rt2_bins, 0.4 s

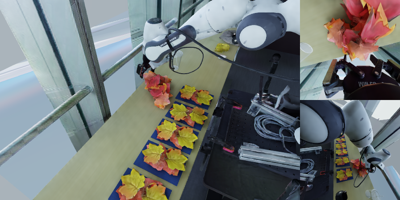R 804 -129 66, 18 -8 -98, 31 95 -2, 89. Camera 345 637 682, 37 -64 -68, -87 -50 0

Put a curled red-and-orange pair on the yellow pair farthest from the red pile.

0 129 129 128 129 128 128 13
